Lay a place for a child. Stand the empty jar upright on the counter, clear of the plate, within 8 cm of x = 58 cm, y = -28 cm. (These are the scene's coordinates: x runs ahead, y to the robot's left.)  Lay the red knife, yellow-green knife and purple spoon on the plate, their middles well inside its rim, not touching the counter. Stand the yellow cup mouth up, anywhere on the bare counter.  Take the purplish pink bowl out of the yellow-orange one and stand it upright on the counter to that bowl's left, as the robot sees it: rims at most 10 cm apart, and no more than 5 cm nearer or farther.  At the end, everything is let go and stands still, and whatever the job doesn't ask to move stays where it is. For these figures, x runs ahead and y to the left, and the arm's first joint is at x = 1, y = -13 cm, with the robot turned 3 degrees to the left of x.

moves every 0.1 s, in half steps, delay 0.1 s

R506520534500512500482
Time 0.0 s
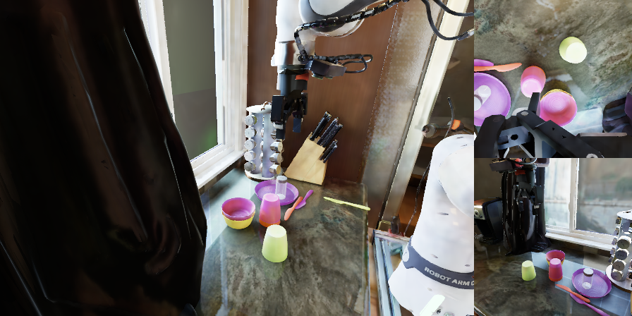C523 R535546392502600493437496422088e637470334

R513542569502524500482
R521566611504538498485
R527584639504546496494
R531592652504550496500
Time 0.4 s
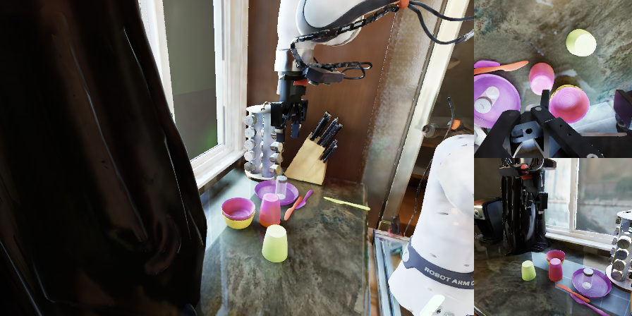C523 R536551401500600494429495430070e634469336

R529594656504552496500
R529594656504554496500
R527592655506554494500
R525590655506554494500
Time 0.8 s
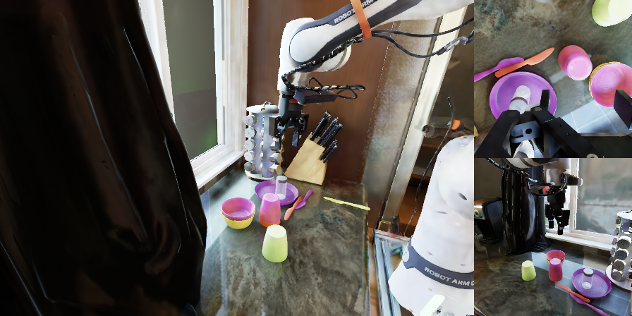C523 R542567425498600496412496453070e622466344

R523588657506552494500
R521598651504554494500
R519610645504554494500
R511618613502550494500
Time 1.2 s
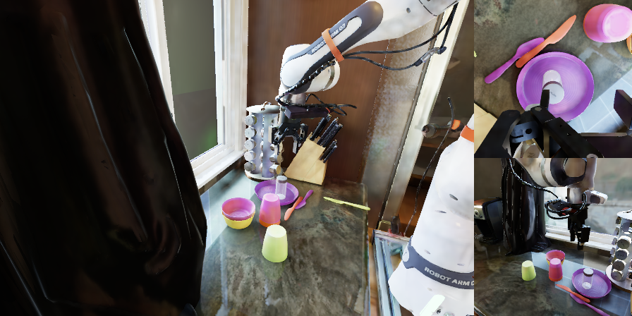C523 R546579444498600499403498474070e611466354

R502620580500546496500
R494598546500532498500
R491574526500520500500
R491538516500512500500
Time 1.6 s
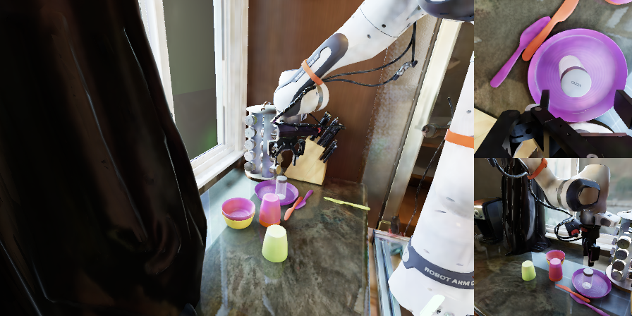C523 R548598455501600500400501494070e599469367

R492512510500508502500
R492498508500506502500
R492494506500506502500
R494494504
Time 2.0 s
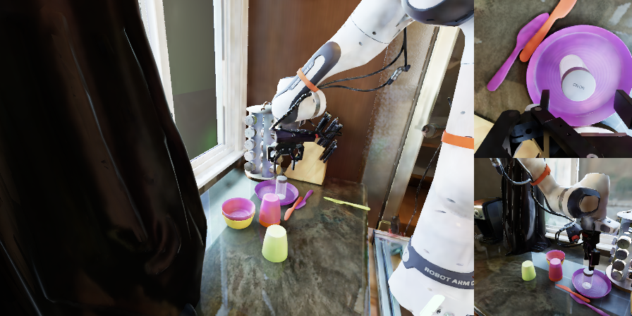C523 R548600456501600501400501496070e597470369

R494496504
R496498502
hold
hold
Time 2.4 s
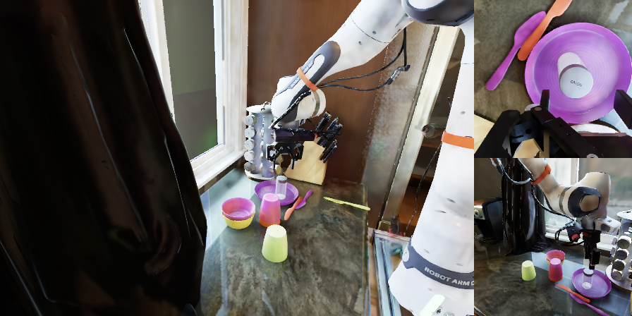C523 R547600457500600501400500498070e597470369

hold
hold
R500534500
R498568502
R498590502
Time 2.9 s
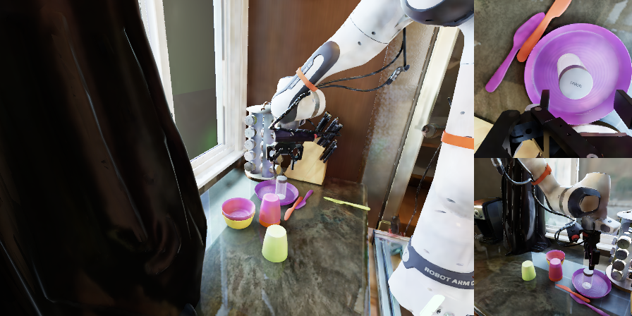C523 R547601456500600500400500499070e596471370

R498604504
R500590502
R500570502500494502500
R500540502500492502500
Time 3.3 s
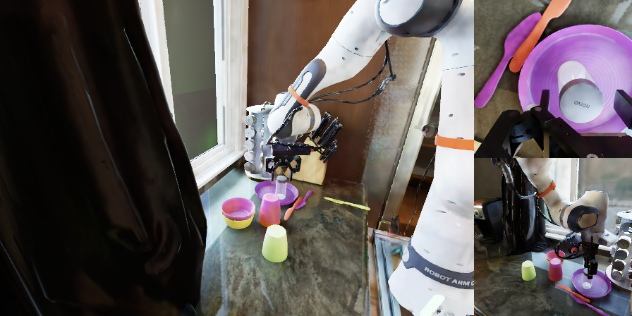C523 R547616456502600499400502501070e590475376

R500516504502492504500
R500500506502492504460
R500494506502494504460
R500494504502494502460
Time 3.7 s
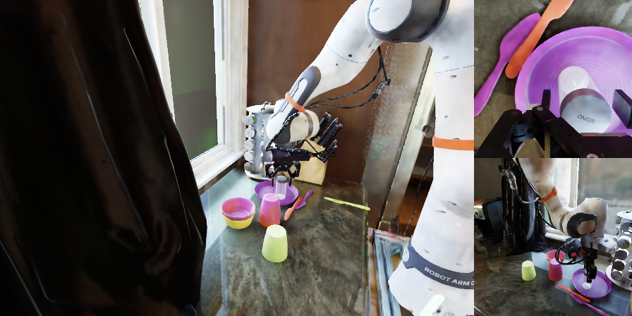C523 R547619456501600499400501501058e588476378

R502496504502494502460
R502496502502494502460
R502496500502496502460
R502498498502498502460
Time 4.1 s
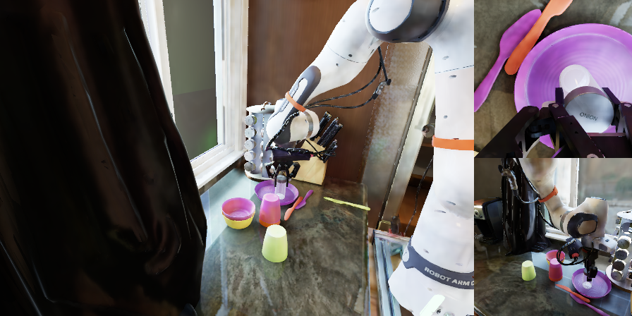C523 R547618457501600500400501498044e588476378

R500498496500500500460
R500498494
R500498494
R502498496
R502498496
R502498496
R502498496
R502498496
R502498496
hold
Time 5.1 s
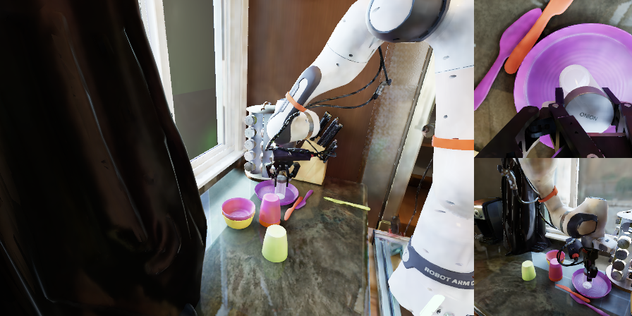C523 R547618457500600500400500498044e588476378

R500462500
R500426500
R466406490
R437398481
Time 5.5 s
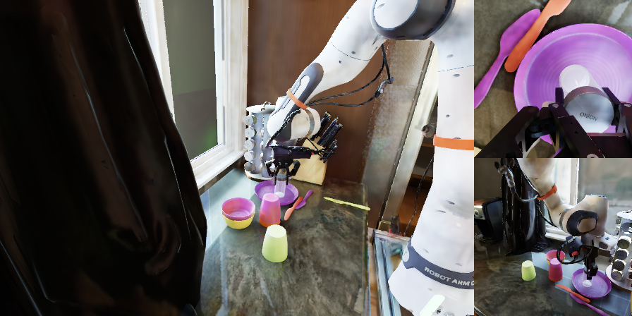C523 R545613457499600500400499498044e590475375

R397426473
R369460468
R355492467500500494490
R351512469500500492490
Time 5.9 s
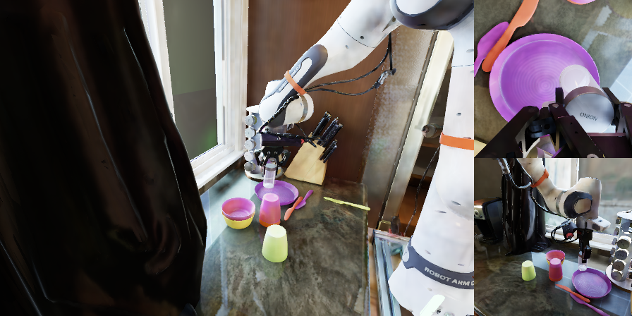C523 R531602451497600500400497497044e591472371

R363544479500500492490
R374572490498502490490
R414590504498502490490
R447598516500502492490
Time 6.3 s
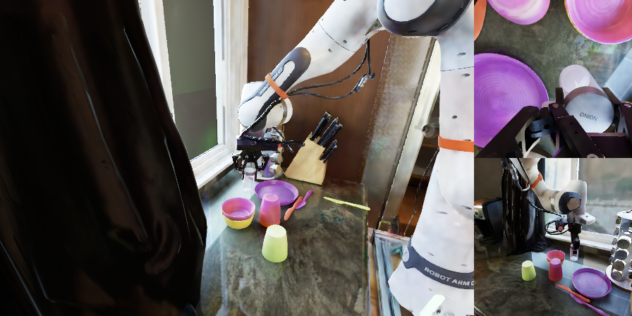C523 R510606443497600500400497497044e582476372

R473586525500502494490
R483570527
R485546523
R483528521
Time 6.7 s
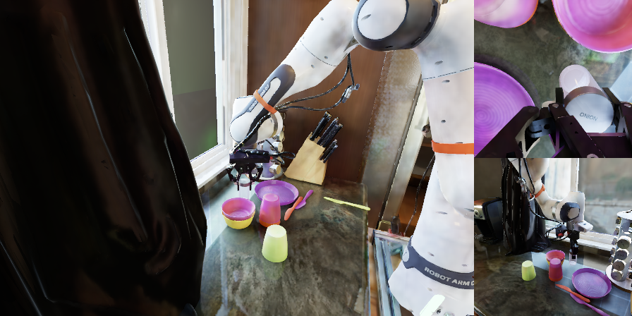C523 R508616444500600499400500496044e576481376

R483516519
R485514519
R485514517
R487516515
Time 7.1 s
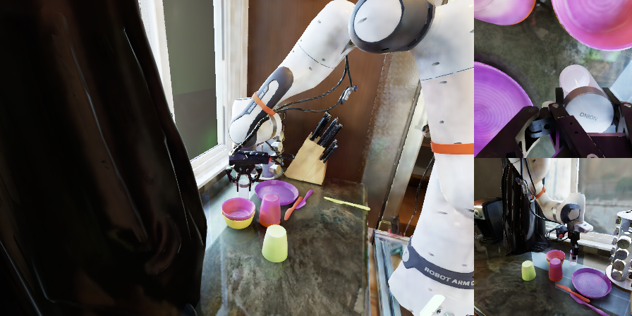C523 R508616445500600499400500496044e575482377

R489516514
R492514510
R494510506
R496504502
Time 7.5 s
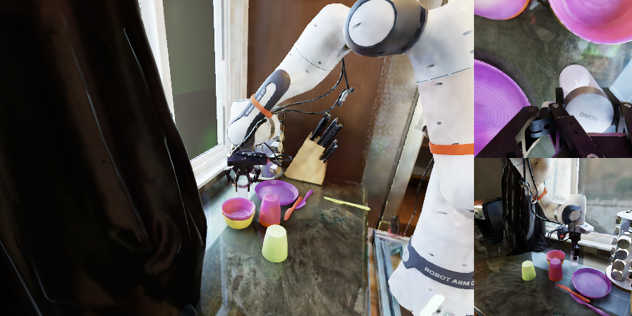C523 R507618446500600500400500497044e574483378

hold
R500496498
R502496496
R502496498
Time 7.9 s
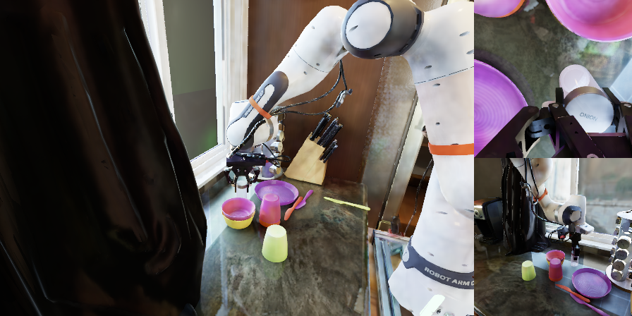C523 R506619447500600500400500497044e573484378

R502496498
R502496498
R502496498
R502496498
R502496498
R502496498500500500527
R502496498500500500527
R502496498500500500527
R502498496500500500520
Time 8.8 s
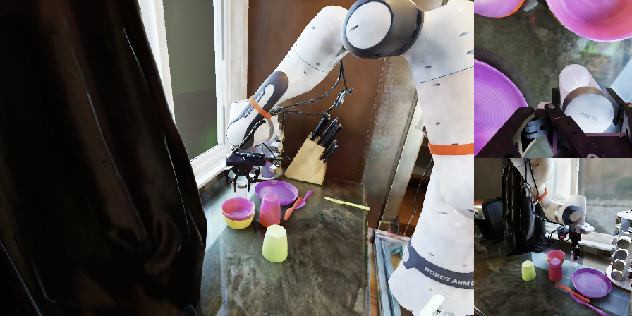C523 R506619447500600500400500498055e573484378

R504462496500500498511
R504428496
R526398493500494498500
R550380492498488496500
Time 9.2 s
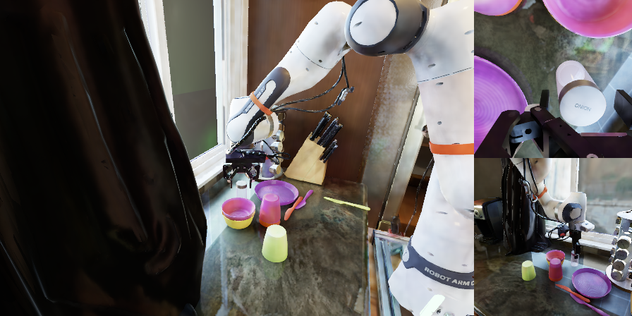C523 R505614447498600500400498498071e575482377

R605398491500476496500
R651426489500462494500
R687456487498454494465
R701474482498448494465
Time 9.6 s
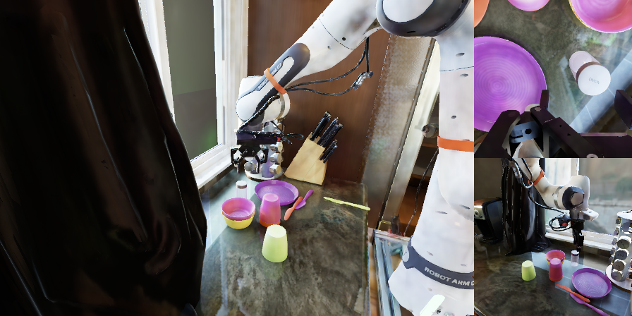C523 R515599448498600501401498488069e586474371

R699484477498446494468
R693488475500444496478
R685492477500444498488
R681494479502444500500
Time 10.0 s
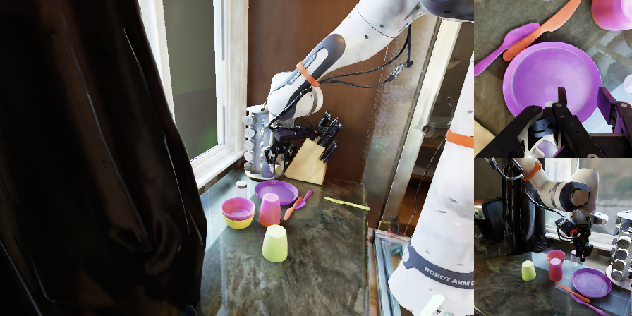C523 R544596447501600499406500465037e600469364

R679496482504444502500
R677496484504442502500
R675502484504442502500
R671506486504444502500
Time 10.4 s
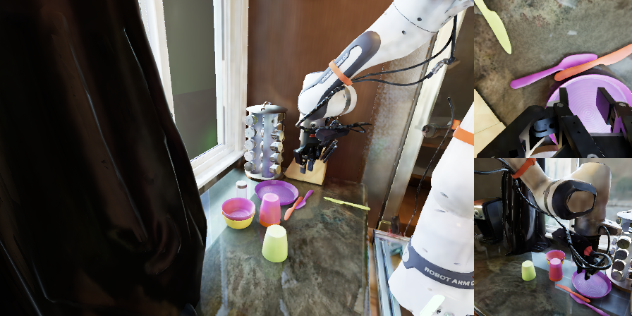C523 R571597446501600498418500443036e612466357

R663528488504446504500
R657548491504448504500
R641580493504454502500
R628604496504458500500
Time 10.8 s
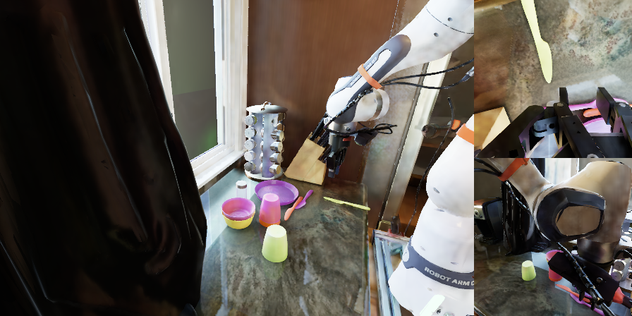C523 R596601444500600499433499425036e620466353

R604614499504466498500
R588616504502472496500
R560598511500480496500
R537578516500486494500
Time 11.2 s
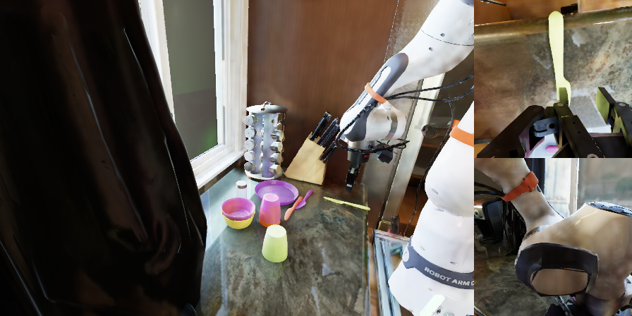C523 R612617441497600499445498417036e617467361

R521550521502490492500
R515526525502492494500
R511510525504492496500
R509502524504494498500
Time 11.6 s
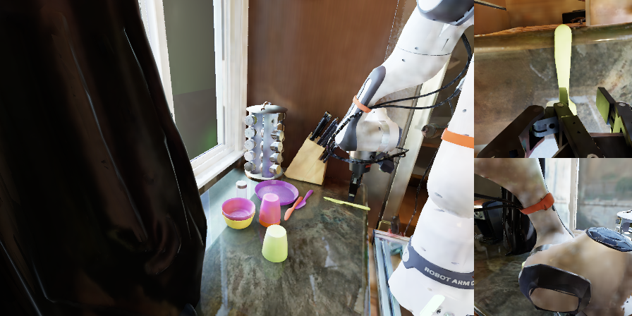C523 R613623441499600498447498415036e611469369

R507498522504494498500
R507498520504494498500
R507500516504496498500
R508502510
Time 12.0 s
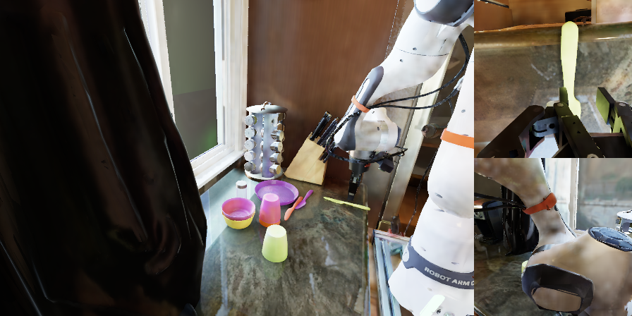C523 R614623443499600500448499414036e610469370

R506504504
R504502502
hold
hold
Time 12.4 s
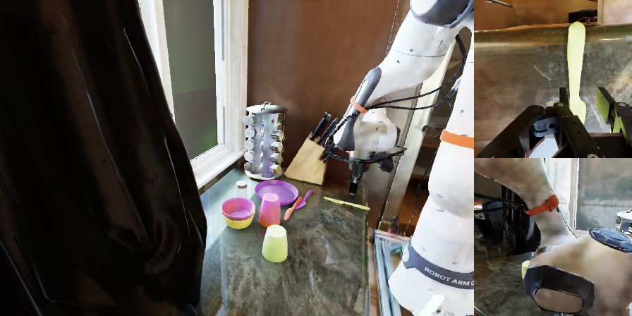C523 R615623444500600500449500414036e609469371

hold
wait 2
R500522498
R504544496500498500500
R504554496
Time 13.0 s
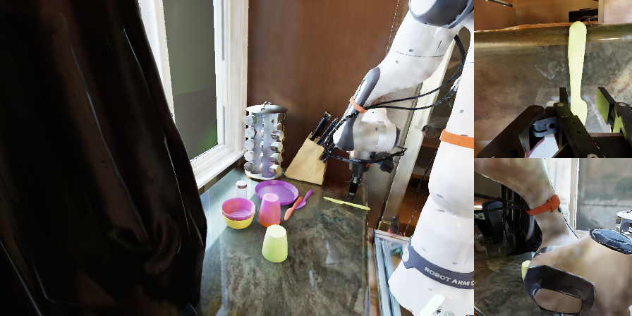C523 R615624444499600501448500414036e608470372

R506556496496496496500
R506546498496498496500
R506532502
R506522504
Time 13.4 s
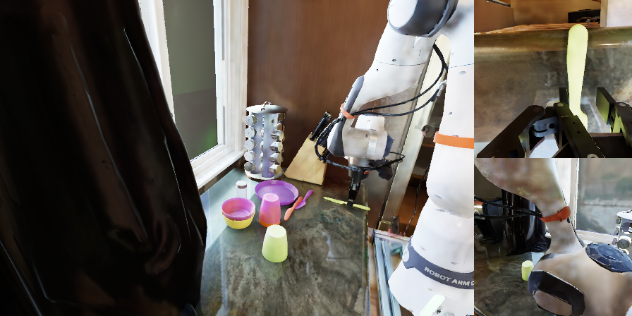C523 R615631443500600500449500414036e602473378

R504516504
R502512504
R500512502
R500500500
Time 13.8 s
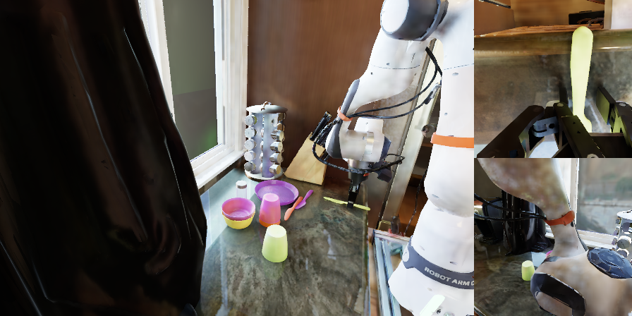C523 R615632443500600500449500414036e601474380

hold
hold
hold
R500502498500500500464
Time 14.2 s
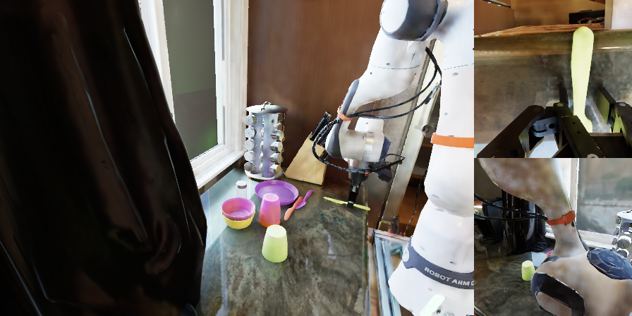C523 R615632443500600500449500414036e601474380

R500504498500500500464
R500504500500500500467
R502506498500500498477
R502504498500500498486
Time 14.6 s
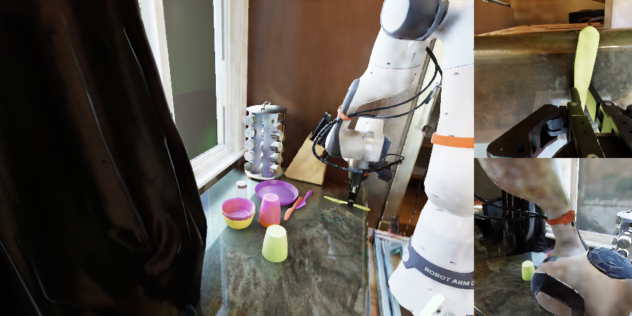C523 R615632443499600500449500414015e601474380

R502504498500500498486
R502504498500500498486
R502504498
R502504498
R502504498
R502504498
R500504498
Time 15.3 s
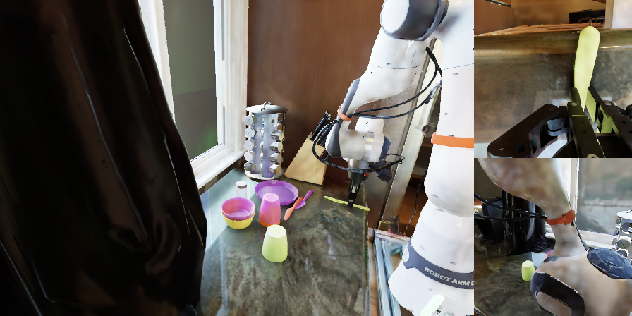C523 R615632444500600501449500414014e601474380

R500504496
R500504496
R500504496
R500504496
R500504496
R500504496
R500504496
R476478503498512500490
R449450510498524500490
R409420520500542500490
R373396522500558506490
R353402519500574510490
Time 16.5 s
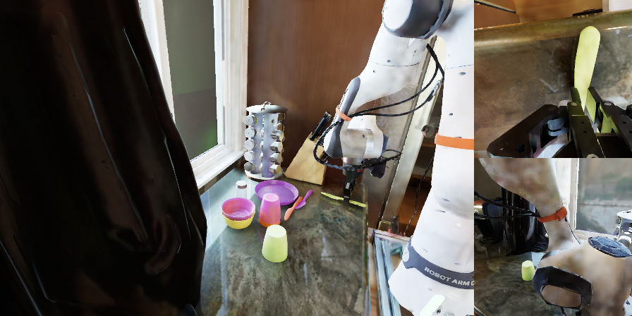C523 R610628447504600502441504420014e601473377

R347414517497584512490
R355440515496590510490
R367462516494592506490
R375480518492590504490
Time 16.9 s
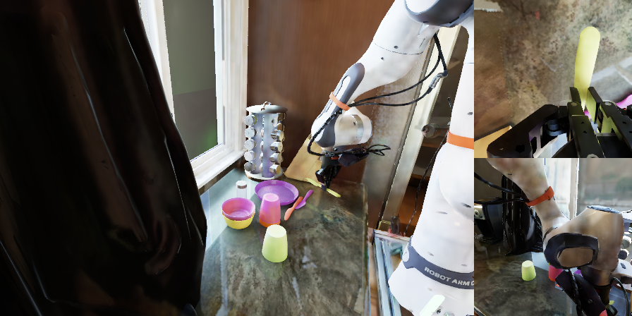C523 R588618451501600504414502449014e602470370

R377492518492590502490
R377500522492590500490
R377504524492590500490
R375506526492590498490
